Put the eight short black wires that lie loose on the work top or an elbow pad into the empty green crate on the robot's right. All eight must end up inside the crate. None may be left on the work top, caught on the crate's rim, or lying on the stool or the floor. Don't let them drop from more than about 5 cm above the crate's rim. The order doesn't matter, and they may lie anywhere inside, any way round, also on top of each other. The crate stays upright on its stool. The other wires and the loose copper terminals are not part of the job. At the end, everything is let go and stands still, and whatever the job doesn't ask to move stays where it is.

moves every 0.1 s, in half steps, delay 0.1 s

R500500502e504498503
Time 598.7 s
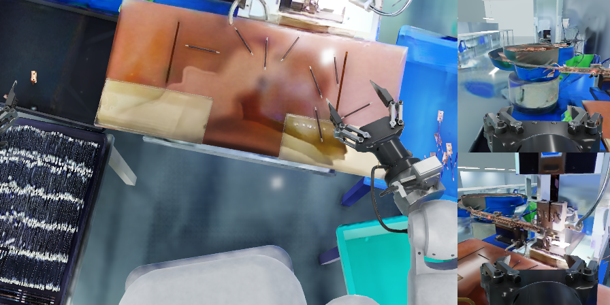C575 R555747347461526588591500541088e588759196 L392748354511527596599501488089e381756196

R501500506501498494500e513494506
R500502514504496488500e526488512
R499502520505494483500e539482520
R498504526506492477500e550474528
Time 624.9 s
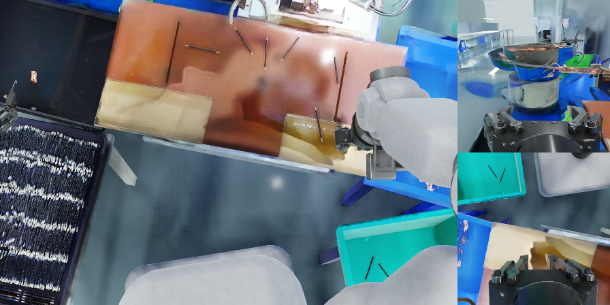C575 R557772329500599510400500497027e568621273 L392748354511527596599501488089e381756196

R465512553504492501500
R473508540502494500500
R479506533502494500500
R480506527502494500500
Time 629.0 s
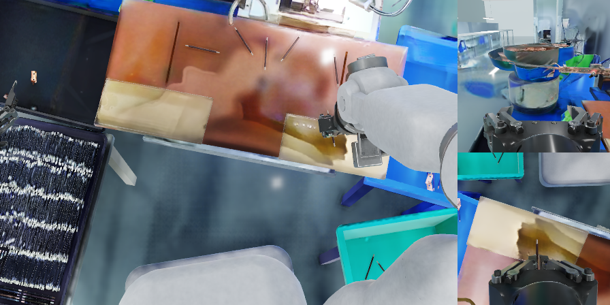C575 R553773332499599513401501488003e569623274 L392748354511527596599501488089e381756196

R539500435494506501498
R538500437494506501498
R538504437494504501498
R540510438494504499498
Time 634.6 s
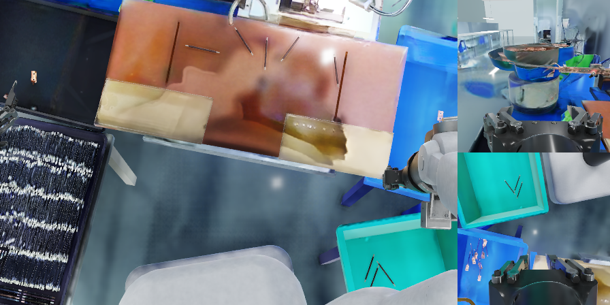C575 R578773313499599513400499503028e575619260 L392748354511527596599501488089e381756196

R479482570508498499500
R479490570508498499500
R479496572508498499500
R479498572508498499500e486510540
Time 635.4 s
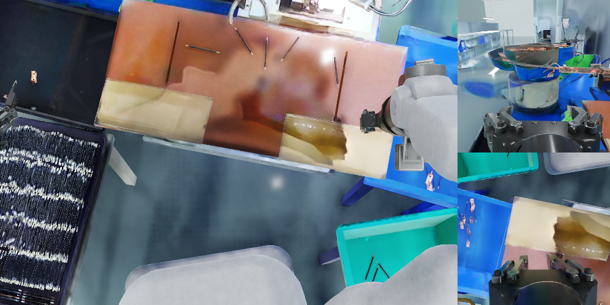C575 R569772341499597523400499500028e571623273 L392748354511527596599501488089e381756196

R477510571508498499500
R477510571508498499500
R479510572508498499500
R477510571508496499500
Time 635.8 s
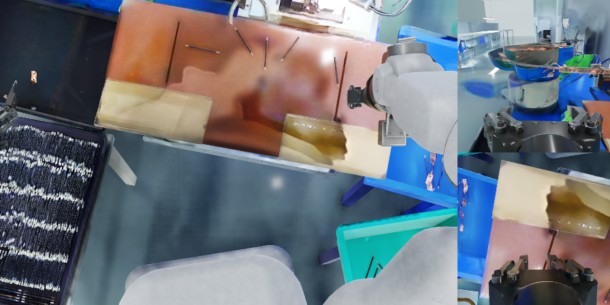C575 R564774355499596528400499498028e569627282 L392748354511527596599501488089e381756196

R481508566506498499500
R487504544
R490504537504498499500
R488506535
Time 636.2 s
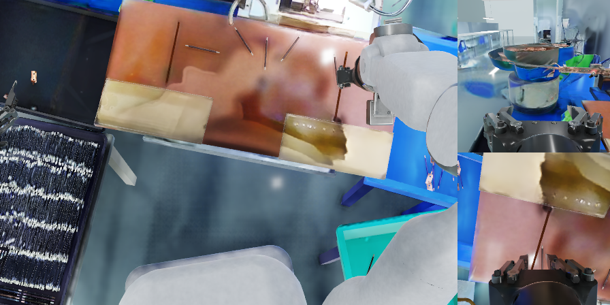C575 R561775365499595531400500497028e567630288 L392748354511527596599501488089e381756196

R489506533504500501500
R492502527
R495502521502500498500
R493502519
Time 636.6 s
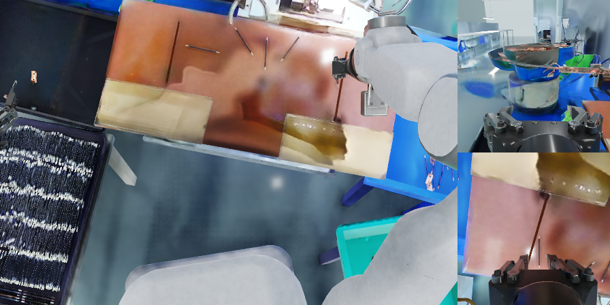C575 R560776370499594533400500496028e566632291 L392748354511527596599501488089e381756196

R493502517502498500500e503508507
R496502515e507508507
R496502515
R494502513502500500500
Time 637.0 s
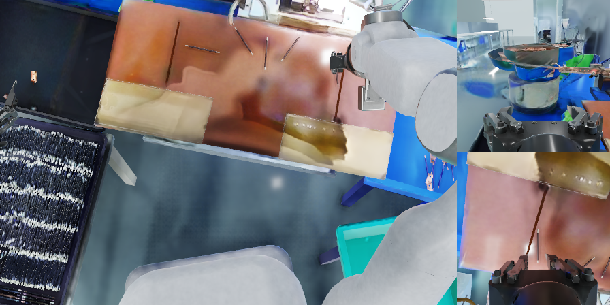C575 R559776372499594534400500495028e566633292 L392748354511527596599501488089e381756196

R497502508
hold
hold
hold
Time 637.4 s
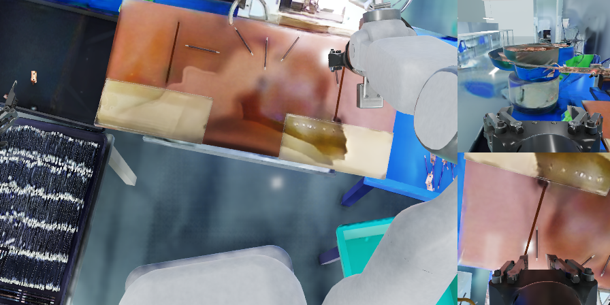C575 R558776374498594534400500495028e566634293 L392748354511527596599501488089e381756196

R498520502500500500489
R496538499500500500489
R498542498500502500492
R500534500
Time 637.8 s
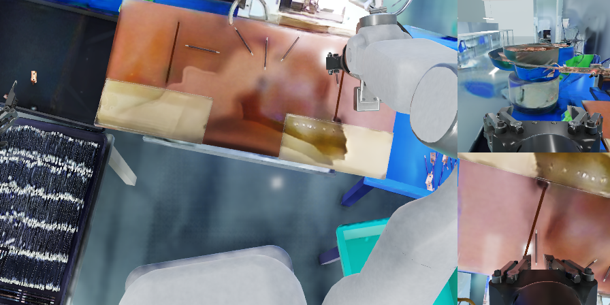C575 R558782374499594535400500496018e566636296 L392748354511527596599501488089e381756196

R500522500
R500514502
R500506502500500500483
R500504498500500500483
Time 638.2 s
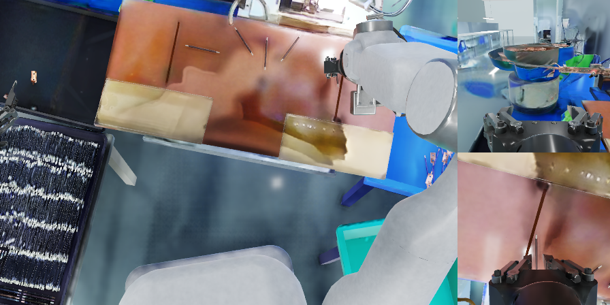C575 R558785374499594535400500496009e566639298 L392748354511527596599501488089e381756196

R500502498498500500491
hold
hold
hold
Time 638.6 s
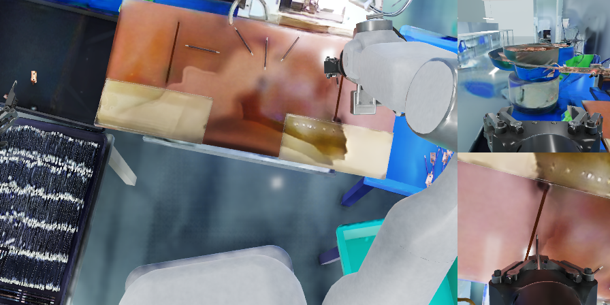C575 R558785374499594534400500496003e566638298 L392748354511527596599501488089e381756196

R500488500
R500476500
R507448481
R516430460
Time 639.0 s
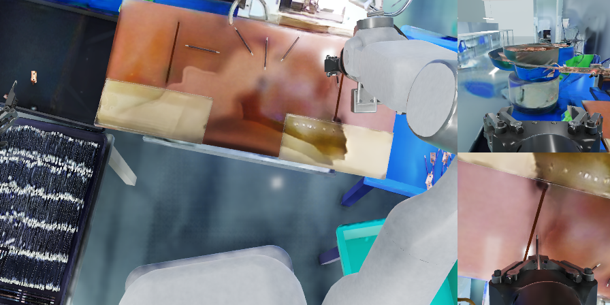C575 R558781372499594534400500496003e566636295 L392748354511527596599501488089e381756196

R513452470
R506484489
R503500494
hold
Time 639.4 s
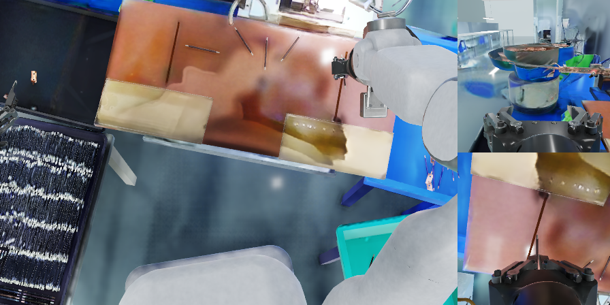C575 R559775369499594534400500496003e567631288 L392748354511527596599501488089e381756196

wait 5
R510498473498502500497
R519498444494504501497
R525498431494504501497
R525498431494504501497
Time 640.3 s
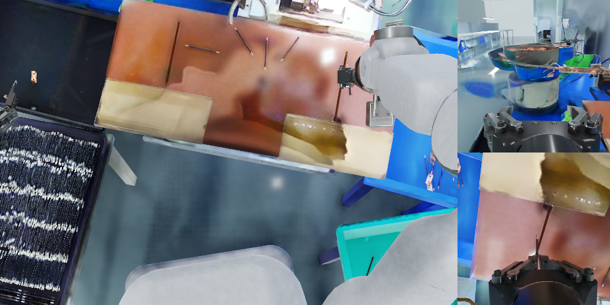C575 R563774360499595531400500498004e569628284 L392748354511527596599501488089e381756196

R523498431492506501497
R523498431492506501497
R523496429492504501497
R523498429492504501497
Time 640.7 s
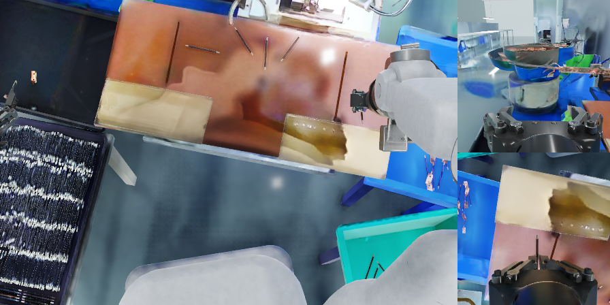C575 R568774346500597526400500502004e572625277 L392748354511527596599501488089e381756196

R523498431494506501497
R523498429494506501497
R523498431492506501497
R523498431492506501497
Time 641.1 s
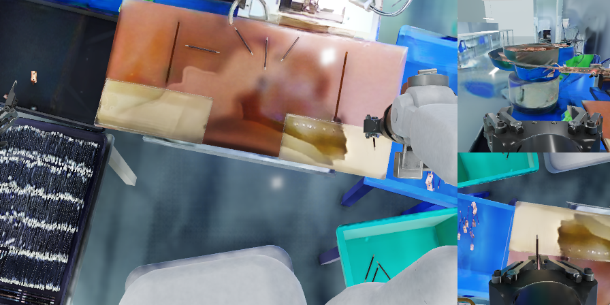C575 R573773334500598522400499505004e573622270 L392748354511527596599501488089e381756196

R525500431494504501497
R523500431494504501497
R523506431492506501497
R523512431492506501497
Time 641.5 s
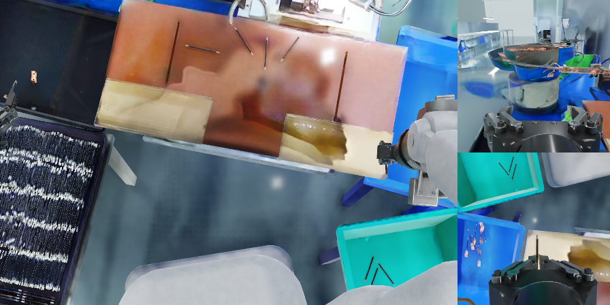C575 R578774318500599516400499509004e575620262 L392748354511527596599501488089e381756196

R525514433492506501497
R522522437492506501497
R522530439494506501497
R520534438494506501497
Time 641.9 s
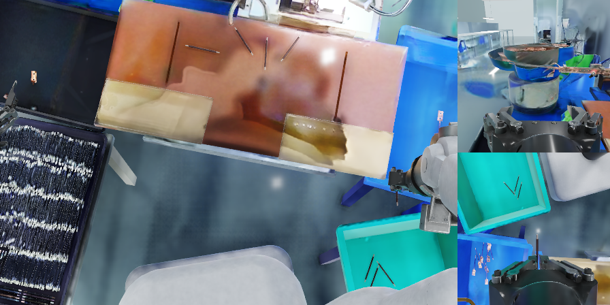C575 R583777307501599511401499512004e577620260 L392748354511527596599501488089e381756196

R517542442492506501497
R519548446492504501497
R518552448492504501497
R517556454492506501497
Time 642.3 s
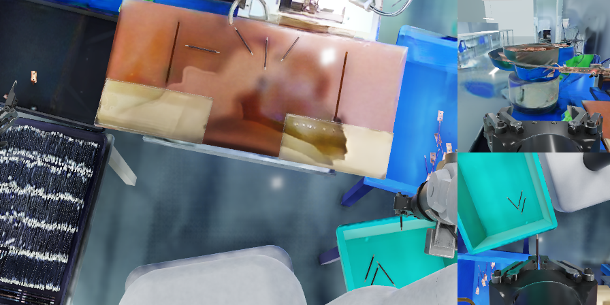C575 R587787294500600506401499516004e583625265 L392748354511527596599501488089e381756196

R514560460492506501497
R516562466492506499497
R515564470492506499497
R512568476492504501497
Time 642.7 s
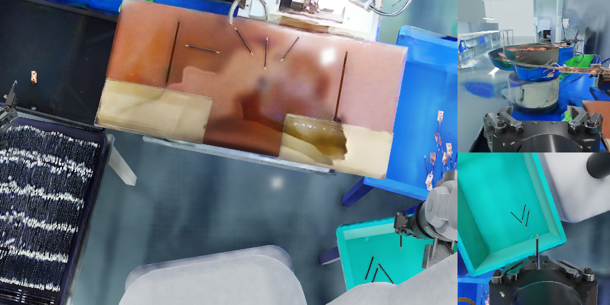C575 R589798287500600501402500520004e591633271 L392748354511527596599501488089e381756196

R512568478492504501497
R513566480494504499497e551568520
R511568481494506499497e552570514
R511568481494506501497
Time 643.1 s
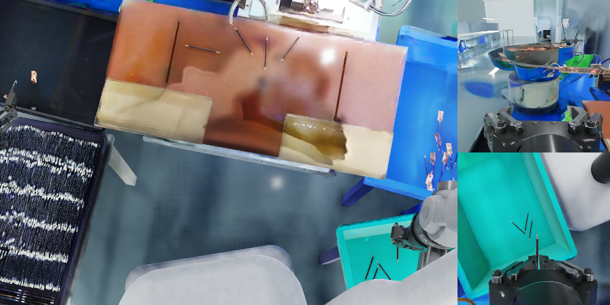C575 R591814281499600494403500523004e602648277 L392748354511527596599501488089e381756196

R513568482494506501497
R515566482492504499497
R511560483494504499497
R509540491
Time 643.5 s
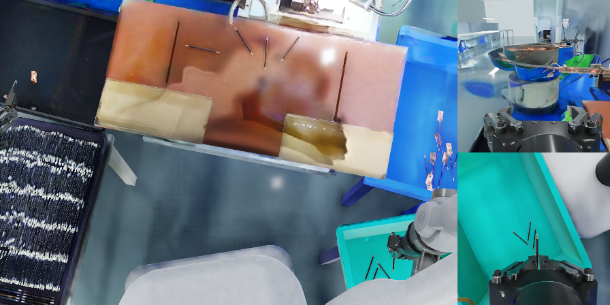C575 R592826277498599490404501527004e610661278 L392748354511527596599501488089e381756196

R509534491498502500497
R507532493
R507530491498502500497
R507524495
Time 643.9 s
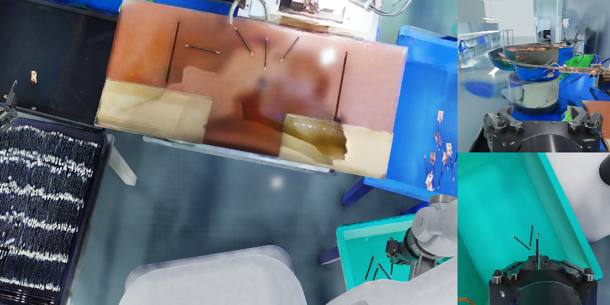C575 R593833274497599488404501528004e615670277 L392748354511527596599501488089e381756196

R507520497498500498497
R505516497
R504514499498502500497
R505514497
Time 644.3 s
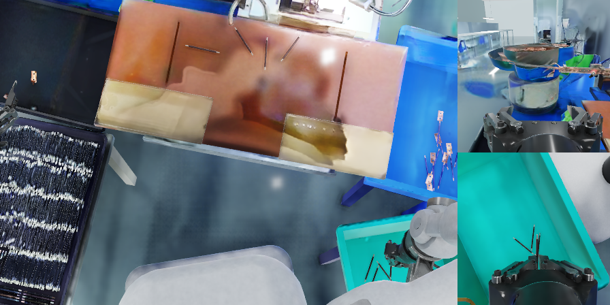C575 R594836274498599487404502528004e617673275 L392748354511527596599501488089e381756196

R504512499
R504510499500500500525
R504508501500500500525
R504506501500500500520
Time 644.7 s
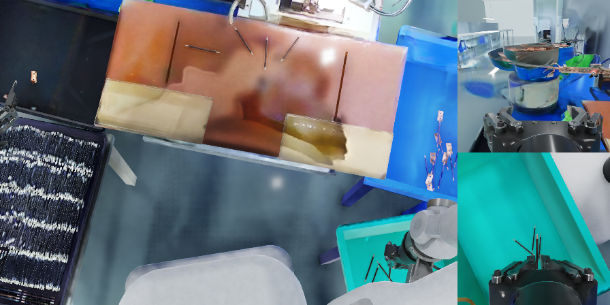C575 R594839273497599486404502529023e618676274 L392748354511527596599501488089e381756196

R502502500500500498506
hold
hold
hold
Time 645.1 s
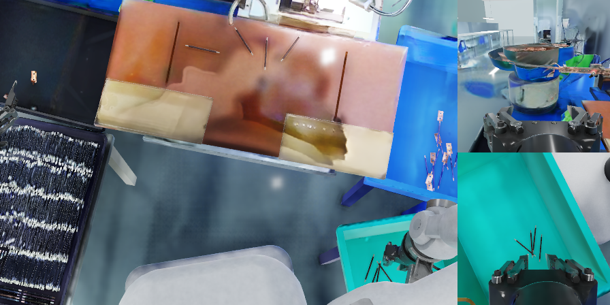C575 R595839273498599486404502529028e618675275 L392748354511527596599501488089e381756196

R496474512
R491448521
R482416536504502499500
R478398537506504499500
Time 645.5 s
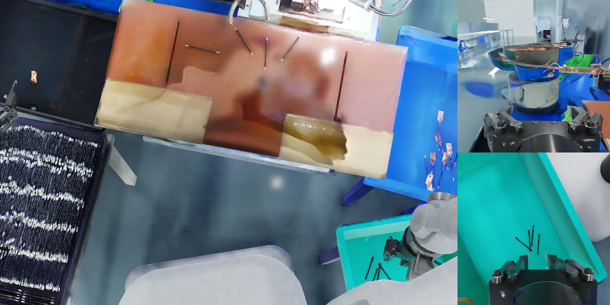C575 R593829277499599487405503530028e612665277 L392748354511527596599501488089e381756196

R475388541507506497500
R476388537507506497500
R474388538509506497500
R476390539507506497500
